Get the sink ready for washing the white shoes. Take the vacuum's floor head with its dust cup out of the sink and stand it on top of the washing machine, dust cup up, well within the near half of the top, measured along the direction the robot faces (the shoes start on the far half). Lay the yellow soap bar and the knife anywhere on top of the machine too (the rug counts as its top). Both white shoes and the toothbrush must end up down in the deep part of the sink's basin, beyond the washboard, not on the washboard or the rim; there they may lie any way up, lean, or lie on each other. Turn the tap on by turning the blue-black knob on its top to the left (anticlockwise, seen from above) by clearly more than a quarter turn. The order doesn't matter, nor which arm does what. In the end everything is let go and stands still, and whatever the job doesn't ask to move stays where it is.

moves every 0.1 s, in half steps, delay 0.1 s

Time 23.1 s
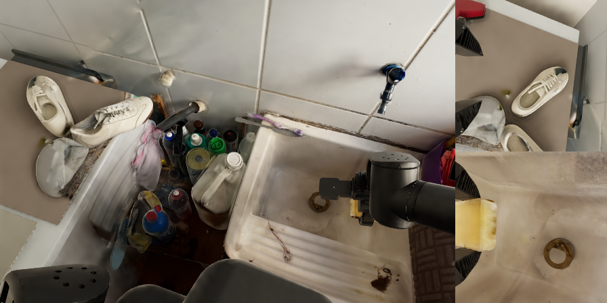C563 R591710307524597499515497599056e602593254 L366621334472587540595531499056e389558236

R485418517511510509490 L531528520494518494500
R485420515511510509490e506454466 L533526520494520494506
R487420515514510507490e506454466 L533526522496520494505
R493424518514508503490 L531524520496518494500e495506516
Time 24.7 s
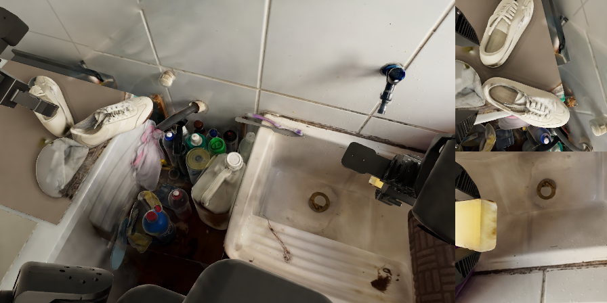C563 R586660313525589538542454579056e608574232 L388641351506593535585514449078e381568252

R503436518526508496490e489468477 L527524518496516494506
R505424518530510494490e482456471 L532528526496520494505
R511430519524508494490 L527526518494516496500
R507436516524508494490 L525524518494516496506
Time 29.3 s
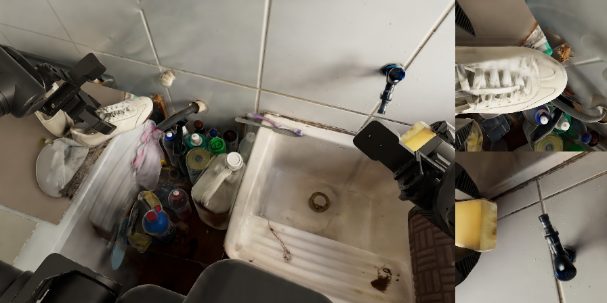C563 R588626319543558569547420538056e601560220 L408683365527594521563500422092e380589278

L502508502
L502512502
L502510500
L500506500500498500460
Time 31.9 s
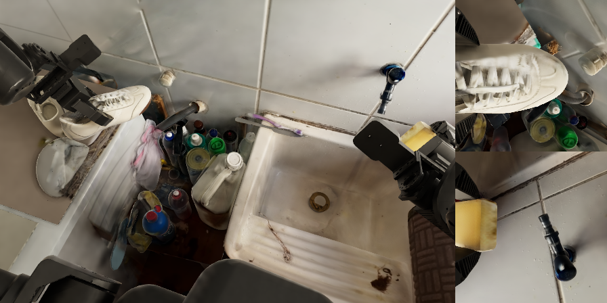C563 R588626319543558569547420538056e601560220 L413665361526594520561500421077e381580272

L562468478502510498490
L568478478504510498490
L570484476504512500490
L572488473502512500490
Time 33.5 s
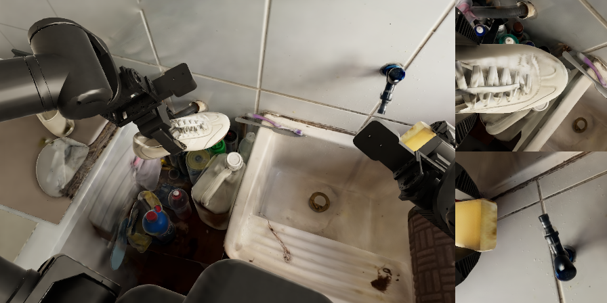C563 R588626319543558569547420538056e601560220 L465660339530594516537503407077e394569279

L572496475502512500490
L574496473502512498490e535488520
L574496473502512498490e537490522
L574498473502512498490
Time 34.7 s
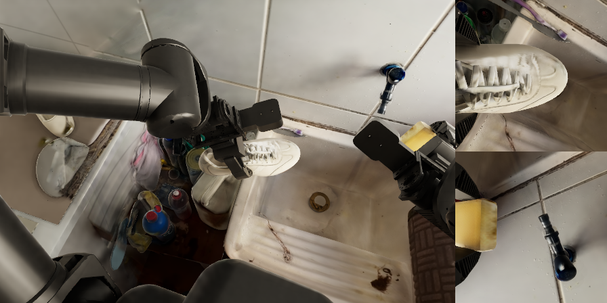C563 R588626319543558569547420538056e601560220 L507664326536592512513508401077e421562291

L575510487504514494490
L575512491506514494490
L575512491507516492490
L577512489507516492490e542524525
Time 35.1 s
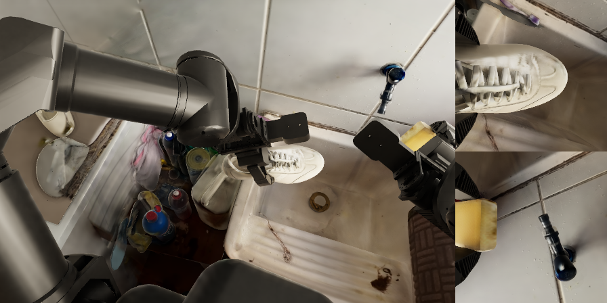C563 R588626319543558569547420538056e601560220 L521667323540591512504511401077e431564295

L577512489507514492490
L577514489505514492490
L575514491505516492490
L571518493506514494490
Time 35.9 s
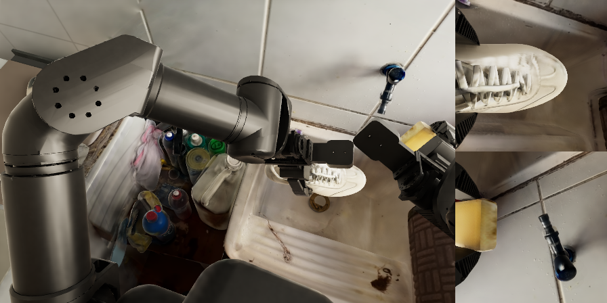C563 R588626319543558569547420538056e601560220 L548677321548587511485521403077e450575303

L548552499508510499490
L536558504508508501490
L524562508508506503490e527564520
L513564513510502503490e515570523
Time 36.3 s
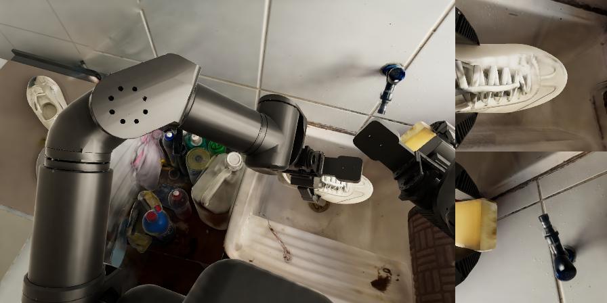C563 R588626319543558569547420538056e601560220 L556688321548586513478527406077e459584306

L512562507506500502490
L505564508506502504490
L499566514510500505490
L497568516510500505490e509570513
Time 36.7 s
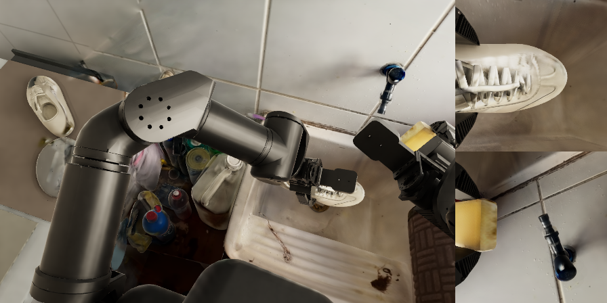C563 R588626319543558569547420538056e601560220 L557702324546587518477532408077e462596309

L497568512508500507490e505576512
L499568512506498504490
L501566510508500505490
L497568512508500505490
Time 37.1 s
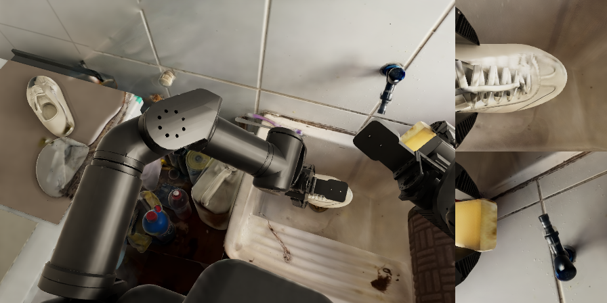C563 R588626319543558569547420538056e601560220 L555716327542588524475537410077e465609310

L497568514508500505490e508572497
L497568516510500505490e504578494
L499568510506498504490
L503562510506498504490
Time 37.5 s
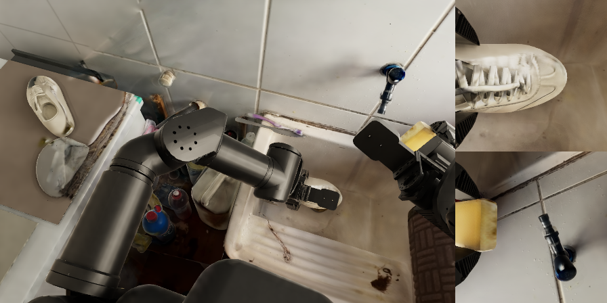C563 R588626319543558569547420538056e601560220 L554730330538588530473541413076e467621309

L505558514506500502490
L503534510e497550490
L507528509
L517526511500498500490
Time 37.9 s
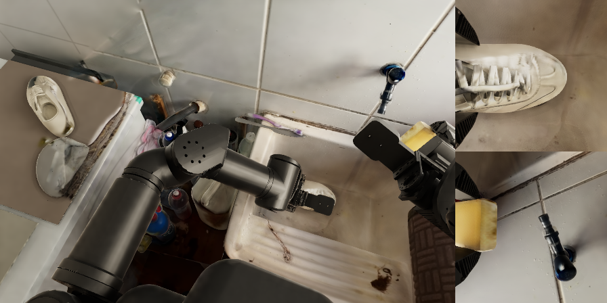C563 R588626319543558569547420538056e601560220 L553741332536587533472543414076e469631306

L513528511
L514522505
L514516505
L514512505
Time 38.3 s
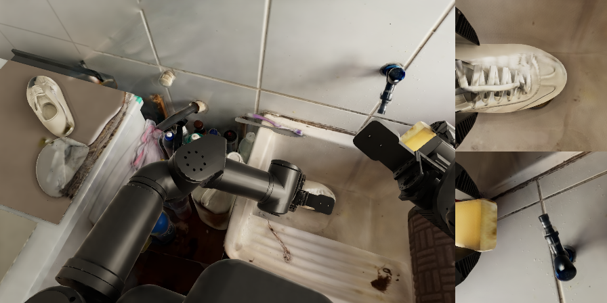C563 R588626319543558569547420538056e601560220 L555746334535588533471544415076e470640303

L512510503
L512506505
L508504503
L508504503
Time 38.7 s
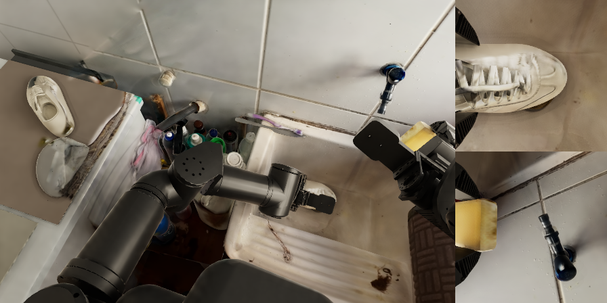C563 R588626319543558569547420538056e601560220 L557749335535588533472544415076e469645301

L508506505
L508506503
L506504500
L506500498
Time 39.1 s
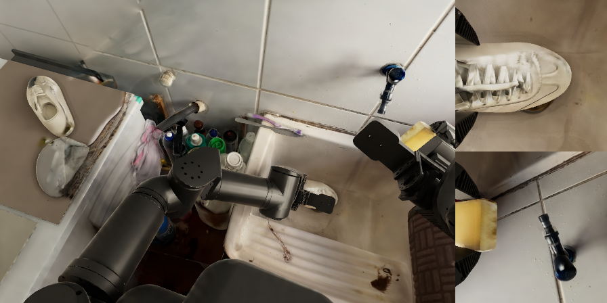C563 R588626319543558569547420538056e601560220 L557750336535587533472544415075e469649299

L504498498
L504496498
L504496498
L504496498
L504496500
L502498500
hold
L502498500500500498514
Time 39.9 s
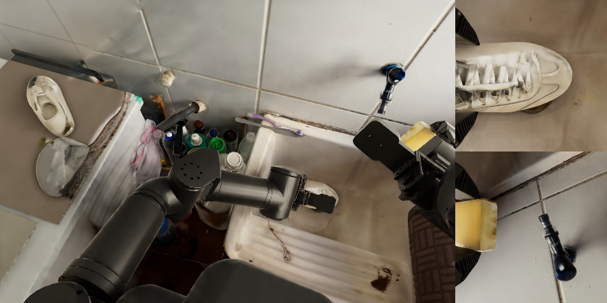C563 R588626319543558569547420538056e601560220 L557750336535588533472544414075e469649299

L502498500500500498514
L500500502500500500511
L498502502500500502505
hold
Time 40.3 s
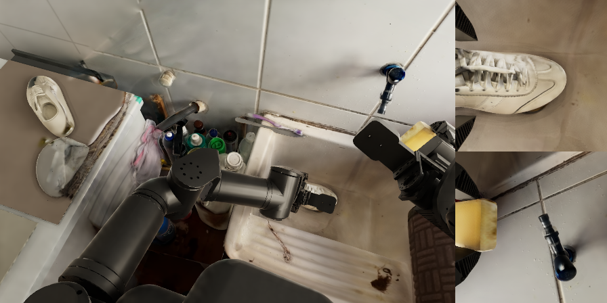C563 R588626319543558569547420538056e601560220 L558750336536587533472544414087e469649299

hold
hold
hold
L494490498
L492478493
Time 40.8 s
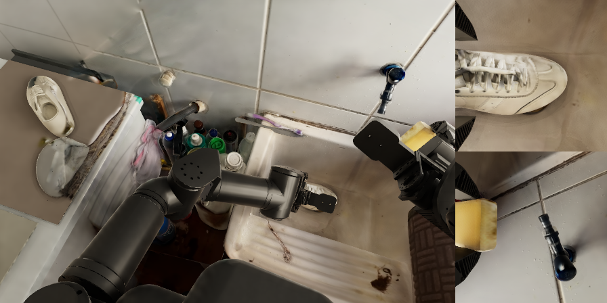C563 R588626319543558569547420538056e601560220 L558750336536587533472544414088e469649300

L491452487
L487434483
L493444486
L495444486498502496500e469486518
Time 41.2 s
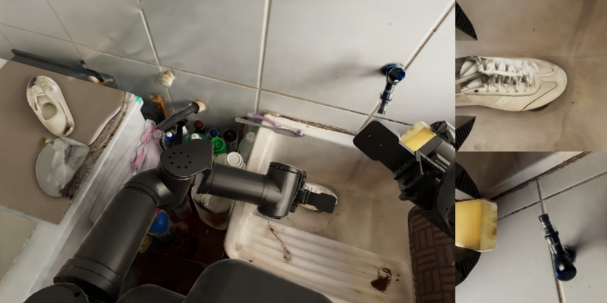C563 R588626319543558569547420538056e601560220 L555741334535588533472544414088e464645304

L489436483e463484520
L491434487
L495432486495504492500
L493428490489506489500
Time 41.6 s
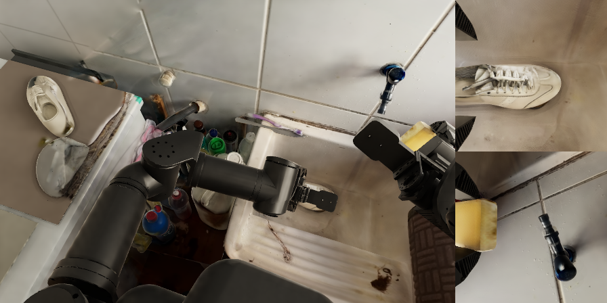C563 R588626319543558569547420538056e601560220 L552730331537587532472543414088e457641307

L490426495489506489500
R494502502502498498490 L498422496489508487500
R488504503504496494490 L496422496485508485500
R482508501502496494490 L496420500483508483500
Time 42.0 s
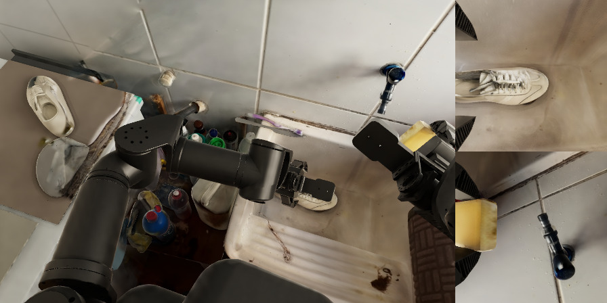C563 R587626319544557570546419537056e601560220 L550716329545587522471537412088e448634311

R488508499 L498448500491506489500
R480510503505494492490 L498448500491506489500
R466512506509490487490 L497436492485508485500
R458522501509490485490 L494420506485508483500
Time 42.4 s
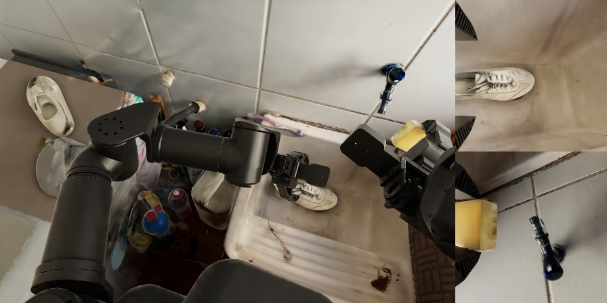C563 R583626320544551574540415535056e599559223 L549704329553584511469531410088e439629313

R474514500505494490490 L498448500491506489500
R472516500505492490490 L498446500491506489500
R464514504511490487490 L494434494483508485500
R456524501509488485490 L492420505483508481500
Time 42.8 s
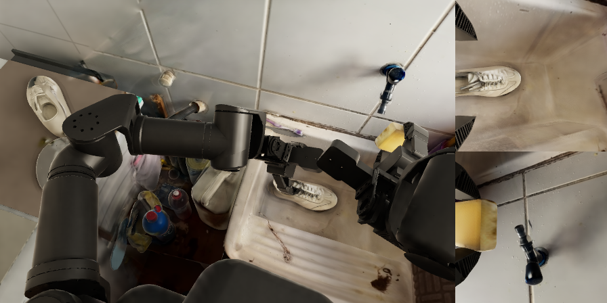C563 R577628321544542580530410531056e595558228 L548693328560580500467525409088e431625313

R454524503509484485490 L490422503483510481500
R450522505513482487490 L488424503481510481500e460482493
R458520501511486489490 L490436505485506483500
R458522501511482491490 L483440509485506481500
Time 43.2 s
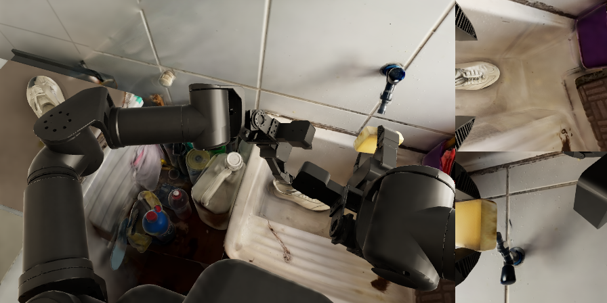C563 R567631322538530587518405525056e591558235 L546678328570570485463517409088e422622312

R449520507515476491490 L480434505479510477500
R466522500506484494490e478498523 L483454511485506483500
R468522500506482496490e483500517 L481460509485506483500
R460512505516474497490 L476450502479510477500
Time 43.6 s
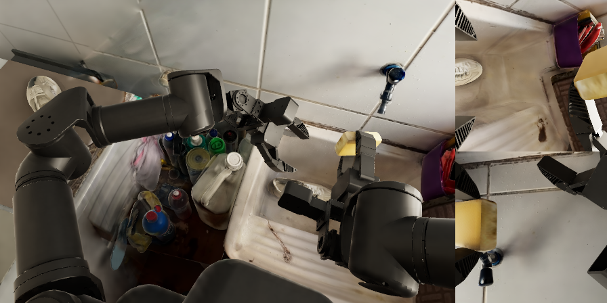C563 R559634323527520594510402518056e588560241 L542667328577558473459512409088e417623310

R456524503514468501490 L467450516478508470500
R458528501512466503490 L465458514478508470500
R464526502512468505490 L463464514478508472500
R462526502512468505490 L465462514478508470500
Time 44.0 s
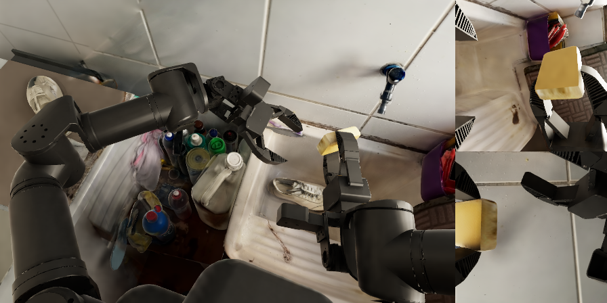C563 R549636325504508600507401507056e592565244 L536657329583537459454506411088e412628308

R464526502512468505490 L465462514478508470505
R464526502512468505490 L463462514478510470505
R468524504512470505490 L465462514478510472505
R474522504512474503490 L471468512481508477500
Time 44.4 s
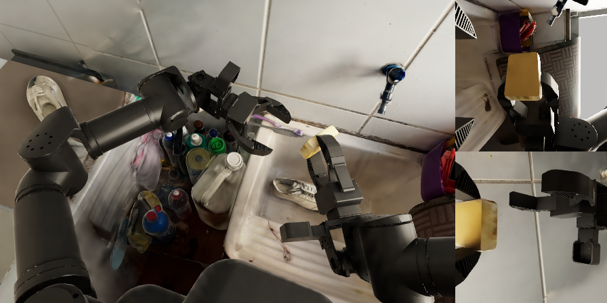C563 R540639326478496598510400498056e598573246 L528649331585512448448502415091e412634306

R484518503508482503490 L479478511487504481500
R486516503506486502490e518530503 L484480507489504485500
R484510505506486500490e520530501 L486482505489504487500
R490510505504488500490 L488482505491502487500
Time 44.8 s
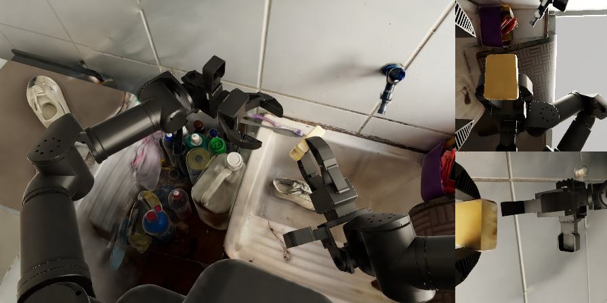C563 R535641326464489593512401493056e600578248 L524644332583496444444500417093e413637305

R490508503504490502490 L490486505495502490500
R494510502502492502490 L490488503495502492500
R494508502502494500490 L492490503496502494500
R494506502502494500490e512520499 L492492501496502494500
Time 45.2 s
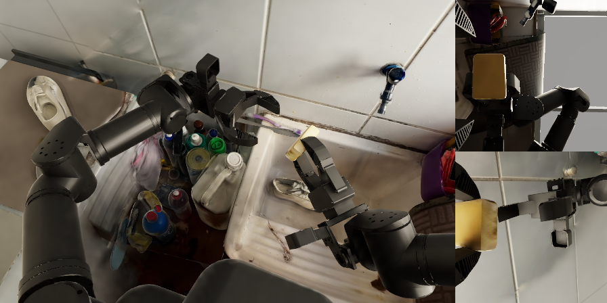C563 R533642327458486590513401491056e601581249 L522642333582488443443500418093e414639305

R490506501504492500490e516524497 L494488504495502492500
R494506504504494502490 L494488504495502492500
R496504502 L496492502
L498496502
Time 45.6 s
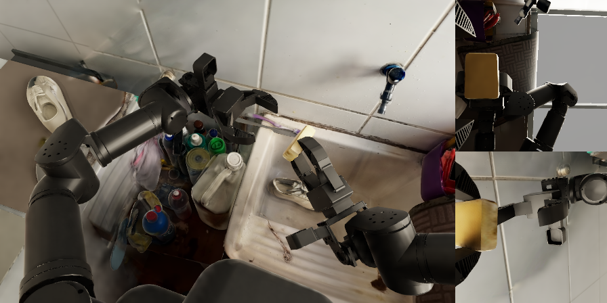C563 R531643327454484587514402490056e603584249 L521640334580483443442500419093e415640305

hold
hold
hold
hold
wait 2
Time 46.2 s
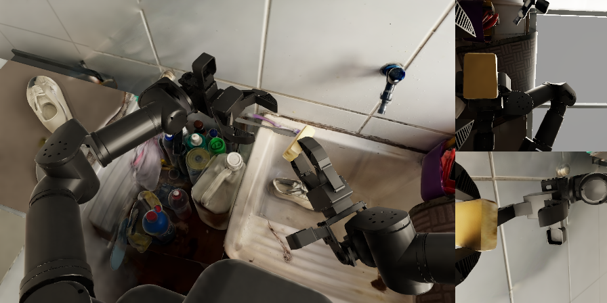C563 R531643327454484587514402490056e603584249 L520640334580483443442500419093e415641305

hold
L510500493
L521502487
L538506472
L546508467
L534508472
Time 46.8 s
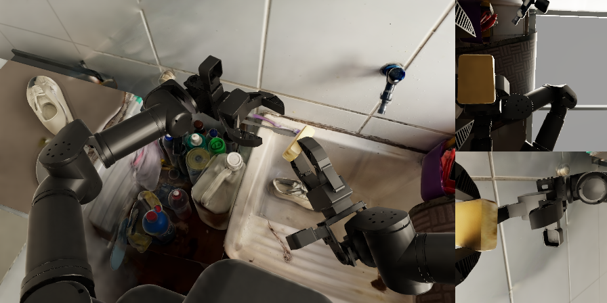C563 R531643327454484587515402490056e603584249 L526640331581482443443500418093e417641305

L526506478
L525508480
L526508478
L521508481
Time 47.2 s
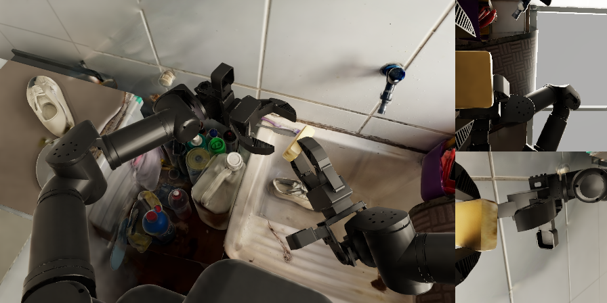C563 R531643327454484587515402490056e603584249 L531641327580482443442500418093e419643305

L517506485
L515506487
L513506489
L511506487
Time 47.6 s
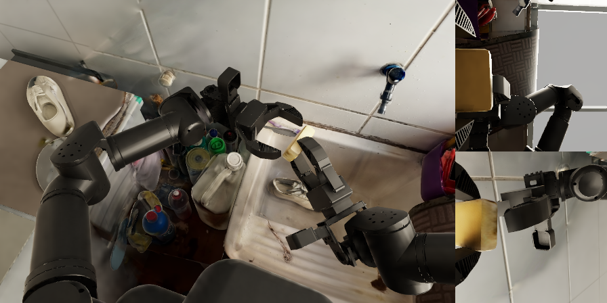C563 R531643327454484587515402490056e603584249 L535642325580482443442500418093e420643305

L507504490
L507504490
L509504491
L509506491
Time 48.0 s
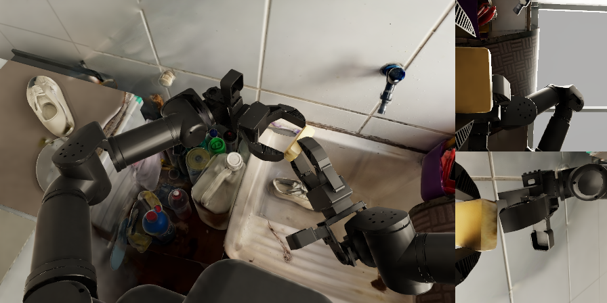C563 R531643327454484587515402490056e603584249 L536642324580482443442500418093e421644305

L505504492500502502460
L502504496500502502460
L500502498500500502460
L502502498500500500460
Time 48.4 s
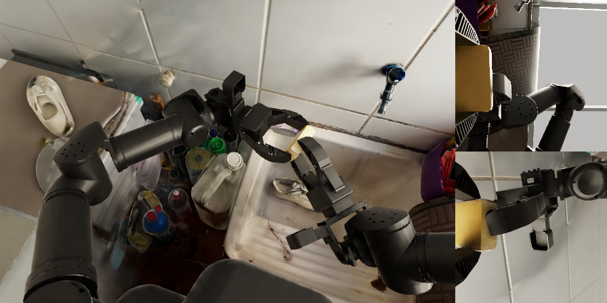C563 R531643327454484587515402489056e603584249 L537642323580482442442500419078e421644306

L502502498500500500460
L502502498500500500460
hold
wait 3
R500500500500500500530
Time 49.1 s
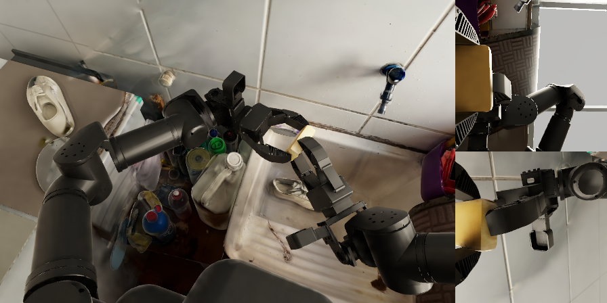C563 R531643327454484587515402489056e603584249 L537642323580482443442500419078e421644306

R500500500500500500530
R500500500500500500527
R502502500498502500513
hold
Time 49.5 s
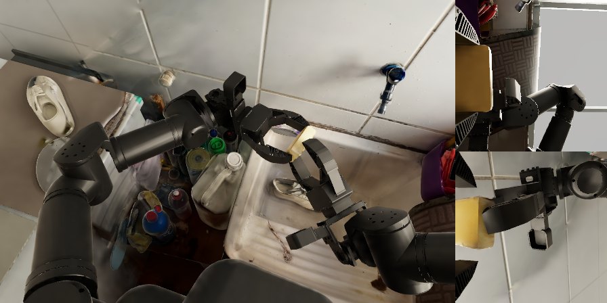C563 R531643327454484587515402489084e603584249 L537643323580482443442500419078e421644305

hold
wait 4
L487496509
L475494518
L458494533502498504490
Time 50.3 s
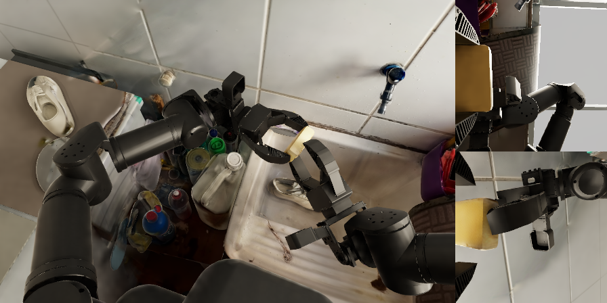C563 R531643327454484588515402490086e603584249 L535643323579482442441500419078e420643305

L447496541502496506490
R504492502498502498500 L439506538503492512490
R506484504496504498500e511492481 L440520530505492518490
R513464509492510495500e512472463 L438526524507492522490
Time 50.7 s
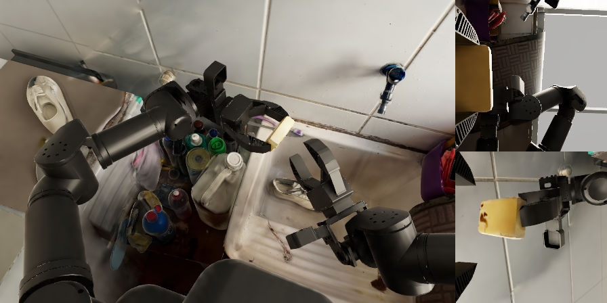C563 R532642327455486588513401491086e603582247 L524643330582489444444498417078e413640304

R521448511488516493500 L441528520504490524490
R521430513488518493500 L441526520504490524490
R521426513486518493500 L443526518507492522490
R511446509492510495500 L465516514505494514490
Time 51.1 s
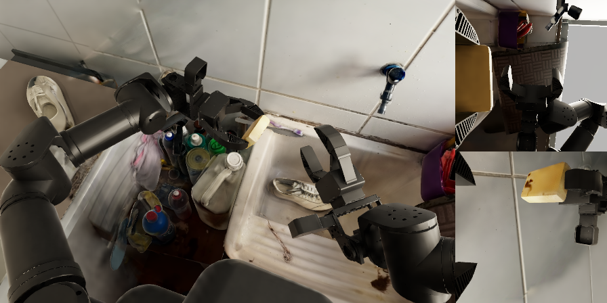C563 R537634330466498594508400501086e604574238 L512649334586505450450492414078e403634301

R513448509494512496500 L461518513503494516490
R523452512484518495500 L449526517503492520490
R519434513488518497500 L436528524505488522490
R519438513490518499500 L441526520504488524490
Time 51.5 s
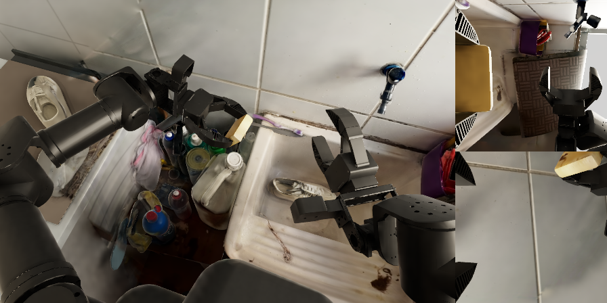C563 R541624332477509597506401510086e602566230 L502654338587518455456488411078e396630298

R519450513490516501500 L441524520502486524490
R517452513492516501500e476464472 L441522520501484522490
R519464511492516505500e475470480 L441524520499480522490
R515468511491514507500 L441522520499478522490
